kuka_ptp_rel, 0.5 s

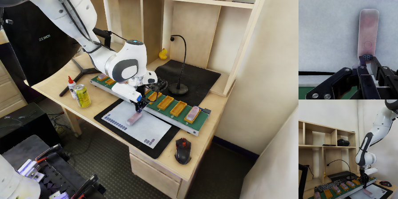R joints 0 26 -6 -125 6 151 -10, 554 -60 53, -1 0 -100, 2 100 0, 16. Camera 86 -468 632, 62 45 -64, 58 -81 -1

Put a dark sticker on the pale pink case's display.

PTP_REL {A1 -0.02, A2 0.10, A3 0.03, A4 0.09, A5 0.00, A6 0.02, A7 0.01}
GRIP(0.0)
